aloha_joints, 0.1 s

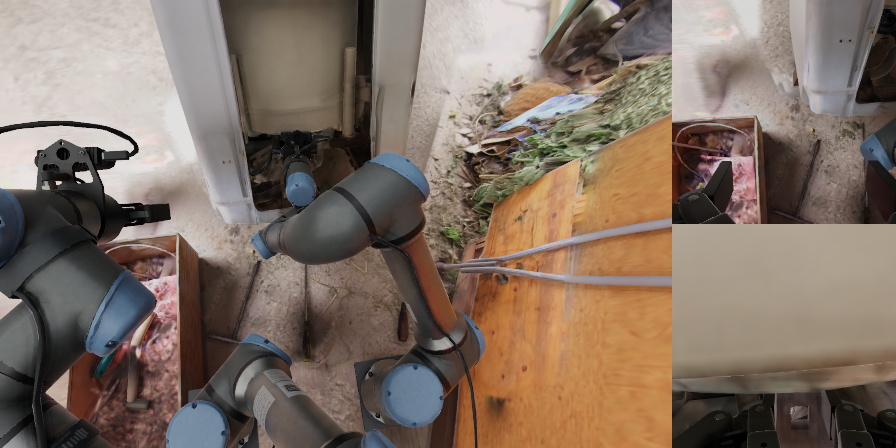R joints -58 -137 -106 33 61 19, 765 -47 335, 90 -2 -44, -5 -100 -6, 31. L joints -46 -54 -111 -85 70 41, 374 258 672, 47 -4 -88, -4 -100 2, 88. Camera 74 -4 1242, 38 -13 -92, -16 -98 8
[-0.803, -0.935, -1.944, -1.486, 1.215, 0.724, 1.00, -1.014, -2.392, -1.856, 0.579, 1.064, 0.325, 0.35]

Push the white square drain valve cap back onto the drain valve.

[-0.803, -0.935, -1.944, -1.486, 1.215, 0.724, 1.00, -1.016, -2.398, -1.850, 0.578, 1.067, 0.323, 0.14]
